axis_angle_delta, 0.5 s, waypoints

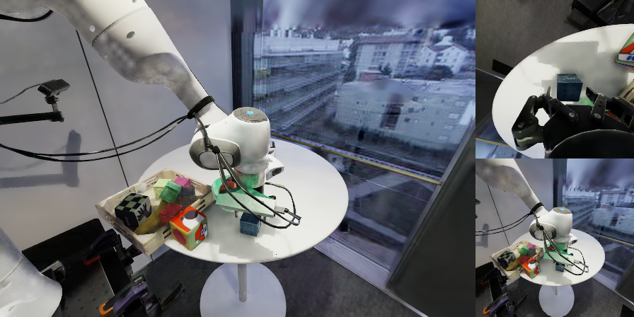R 525 -189 49, 12 7 -99, -47 88 0, 85. Camera 181 -491 502, 61 63 -47, 71 -70 -1

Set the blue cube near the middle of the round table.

position: 0.3 0.0 -1.3; rotation: 0.23 -0.62 -0.75 0.5; gripper: 4.0
